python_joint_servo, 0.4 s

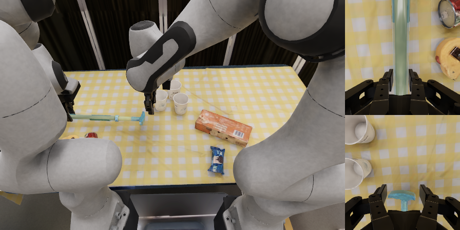R joints -1 8 45 -135 -9 140 98, 361 107 140, 0 0 -100, -100 3 0, 55. L joints 7 6 24 -152 -6 157 81, 362 470 65, 0 0 -100, -100 1 0, 25. Camera -196 -2 739, 65 3 -76, 4 -100 -1
right.servo_j([-0.009, 0.141, 0.790, -2.354, -0.162, 2.445, 1.707])
right.gripper.move(0.055)
left.servo_j([0.122, 0.098, 0.410, -2.650, -0.105, 2.735, 1.418])
left.gripper.move(0.025)

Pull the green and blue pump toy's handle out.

right.servo_j([0.097, 0.258, 0.767, -2.250, -0.267, 2.417, 1.878])
left.servo_j([0.130, 0.088, 0.414, -2.645, -0.092, 2.720, 1.464])
left.gripper.move(0.000)
